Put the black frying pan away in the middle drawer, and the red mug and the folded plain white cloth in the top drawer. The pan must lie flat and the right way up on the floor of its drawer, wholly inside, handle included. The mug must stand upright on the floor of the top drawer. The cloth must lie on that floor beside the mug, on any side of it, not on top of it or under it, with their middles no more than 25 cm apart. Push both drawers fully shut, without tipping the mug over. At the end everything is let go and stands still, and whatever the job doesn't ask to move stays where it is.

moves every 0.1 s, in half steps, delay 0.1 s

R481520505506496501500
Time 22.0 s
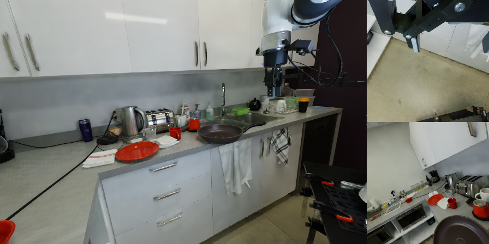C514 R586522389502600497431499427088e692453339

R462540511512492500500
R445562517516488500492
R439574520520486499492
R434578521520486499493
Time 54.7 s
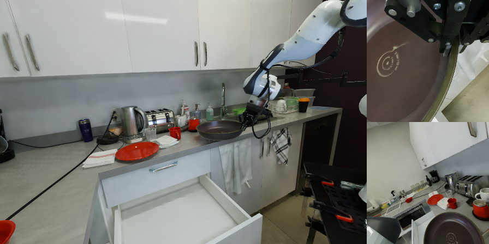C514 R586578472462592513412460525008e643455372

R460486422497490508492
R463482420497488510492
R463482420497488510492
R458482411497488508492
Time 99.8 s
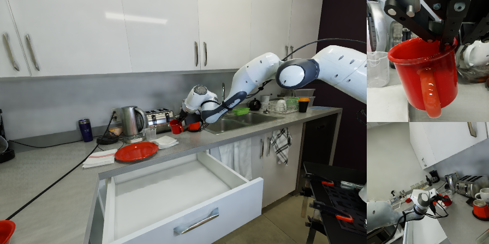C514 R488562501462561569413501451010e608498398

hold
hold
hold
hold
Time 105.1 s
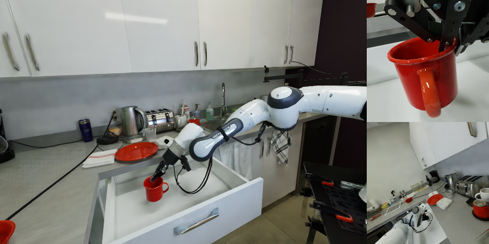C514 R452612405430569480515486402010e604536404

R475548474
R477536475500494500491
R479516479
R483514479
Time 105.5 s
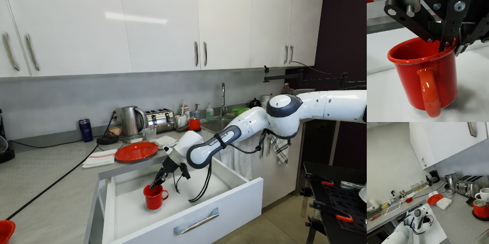C514 R451621404430568479515486402010e602543400

R485510480
R485510476e482504469
R485506474e482498471
R485506474
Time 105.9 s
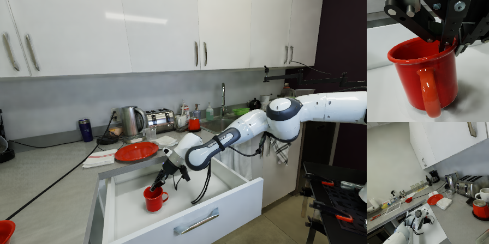C514 R450624405430568479516486402010e601545398

R487506476
R487508478
R489508478
R491506479
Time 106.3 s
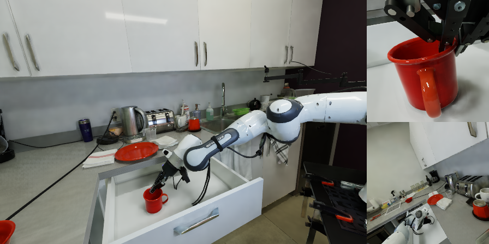C514 R450626404430568479516486402010e600546395

R491504477
R493504477
R493504477
R493504475
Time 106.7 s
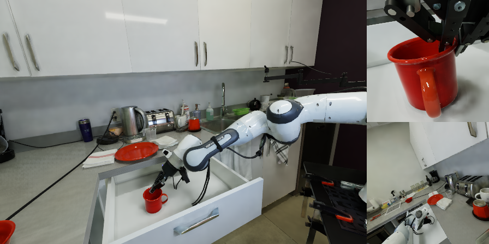C514 R449626404430568479516486402010e600547395

R495504477
R496504483
R499504492
R502504500
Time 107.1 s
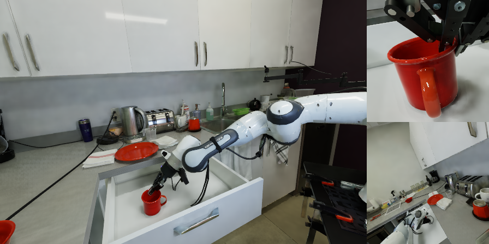C514 R448626401430568478517486403010e599547393

R504504503
R503504505
R503504505
R504502503
R504502503
R504502503
R504502503
R504502503500500500526
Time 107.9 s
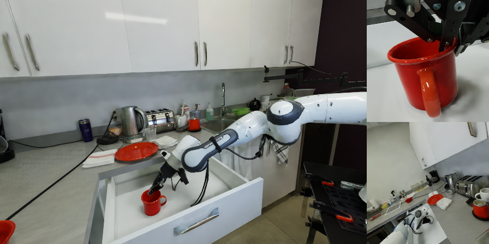C514 R448626401431568478517486403010e599547392

R504502503500500500526
R504502503500500500525
R498494498498500502516
R495488493498500502507
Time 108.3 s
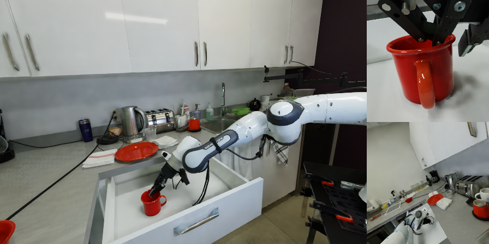C514 R449628402431569478517487402032e599547393

R495488491
R495488493
R497490494
R499492496
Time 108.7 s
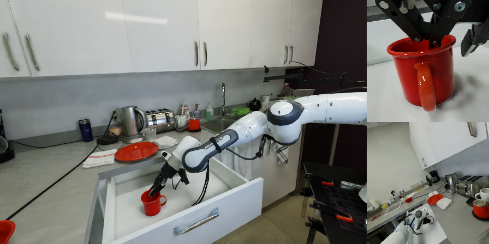C514 R449627402431569478517486403036e599547393

R500496498
hold
hold
R510476501
R520452505
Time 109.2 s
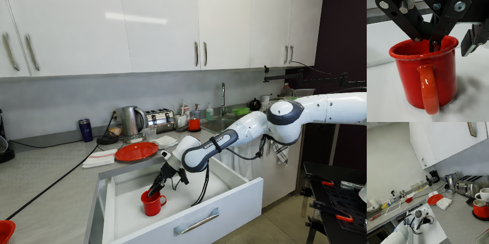C514 R448626401431568477517486403036e599546393

R529426508502502500500
R537412511
R544400514507512495500
R548392519509518495500
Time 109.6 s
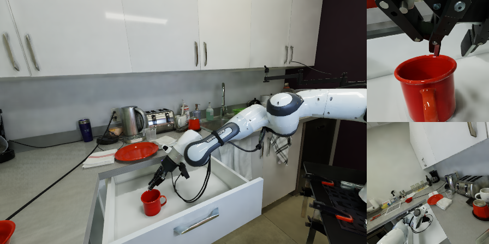C514 R449618402429567478518486403036e601540399

R551378525515528494506
R552366533517536492506e507294461
R558368561517546492510
R561370583513552494506
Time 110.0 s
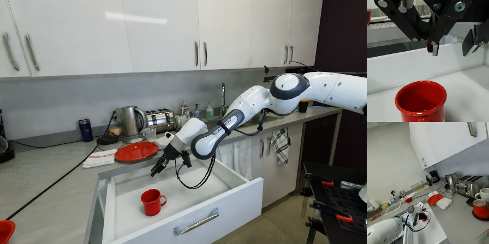C514 R454600407427568491505493400041e603518401

R560392593506550497508
R558418591500546500500
R553444584498540502500
R537468552496530501500
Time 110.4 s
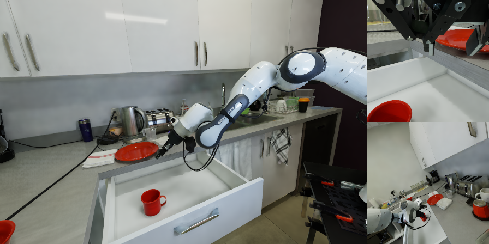C514 R461585423429569512481498402050e604498393

R530476545494526503500
R524478544494526503500
R525476556493528505500
R517478539493522505500
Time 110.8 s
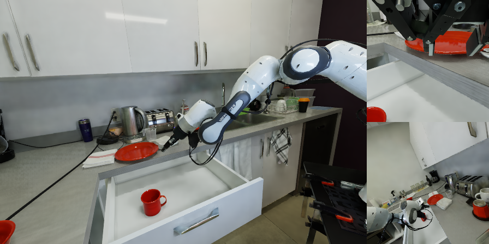C514 R467583435431569521467496406050e606494391

R517478541493524505507
R516478545491526505507
R519478555491528505506
R511480536493522505500
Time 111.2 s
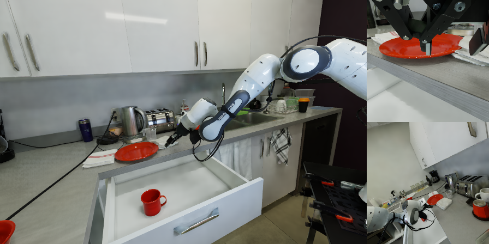C514 R472582446433569528455493411057e606492391

R511480540494522503500
R510480544493524505500
R513480554491526505500
R505482539494522503500
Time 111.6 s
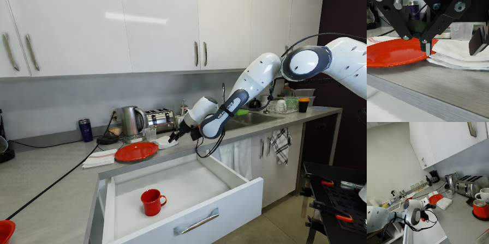C514 R477580457436569535445490417057e607492391

R502482543494522503507
R498482540494522503507
R496482540494522503506
R493484535494518503500
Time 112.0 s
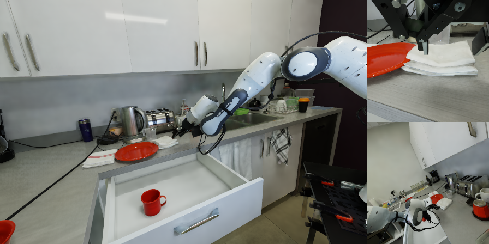C514 R481579467439569540436488424064e607492391

R485488520494514503500
R480490511494512503500
R479494507496510501500
R477496505496508501500
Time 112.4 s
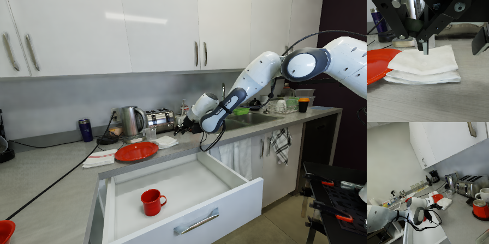C514 R485577475443569544429486431064e607492391

R473496502498506502500
R472498500497506504500
R472498500497506504500
R470500498497506504500
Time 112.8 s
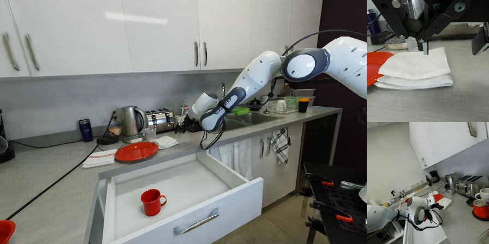C514 R487576478445570546426485434064e607492391

R468500498
R467502491
R465502487
R464502485
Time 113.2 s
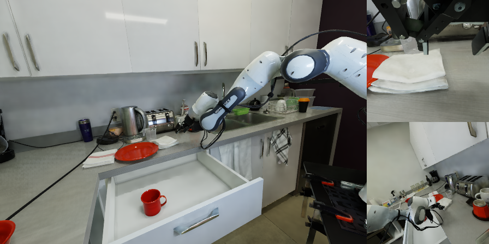C514 R488576480445569547425484436064e607492391

R464502483
R464502483
R468502485
R475500490
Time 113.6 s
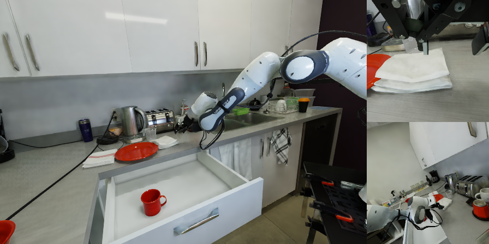C514 R486576480445570547425484436064e606493391

R486498498
R497498504
R503498506
R506498503
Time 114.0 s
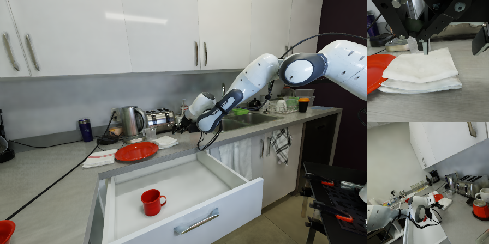C514 R483577478445569546425483436064e605495390

R504500501
hold
hold
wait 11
R493518505498502498500
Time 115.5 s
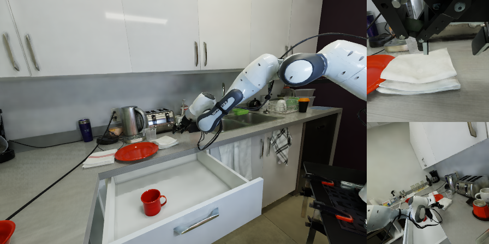C514 R483577479445569546425483436064e605495391

R484536514498504498500
R475554523500506500500
R461564531502506502500
R461560531504506503500
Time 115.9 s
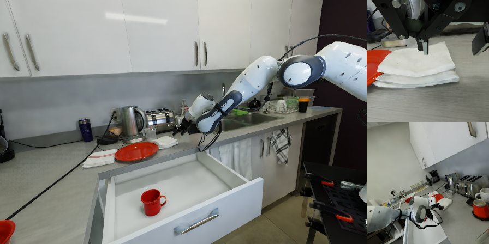C514 R483581479447571546424483437064e604497391

R464550527506504503500
R469540522506502503500
R471532518506502503500
R474530515
